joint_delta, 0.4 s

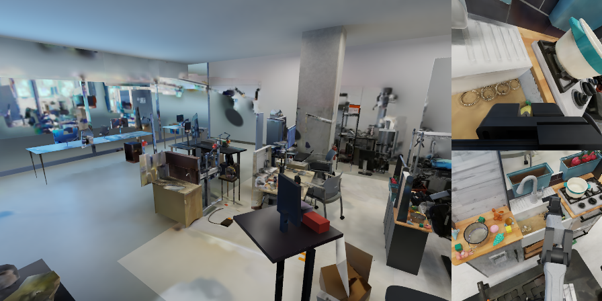R joints -31 186 144 1 15 -27, 532 -387 124, 49 -59 -64, -33 -80 50, 0. Camera 1027 2990 1475, 56 -79 -25, -81 -58 0

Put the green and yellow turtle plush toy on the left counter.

R494538538499486494500
